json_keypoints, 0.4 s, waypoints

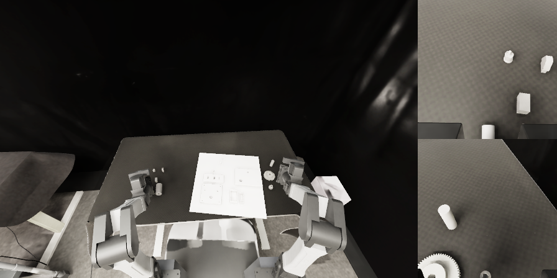R 424 -385 36, 76 -24 -60, -30 -95 0, 34. L 382 356 17, 74 21 -64, 27 -96 0, 12. Camera -58 20 865, 70 0 -72, -2 -100 -2
{"right": {"points": [331.8, -356.3, 108.3, 431.7, -359.2, 36.5, 415.4, -411.1, 36.5]}, "left": {"points": [293.0, 330.2, 93.5, 386.4, 340.3, 17.1, 377.7, 370.8, 17.1]}}

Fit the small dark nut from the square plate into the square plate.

{"right": {"points": [344.5, -359.7, 98.8, 446.7, -363.2, 30.3, 430.2, -415.3, 30.2]}, "left": {"points": [293.0, 330.2, 94.2, 384.5, 345.9, 17.6, 379.1, 365.1, 17.6]}}
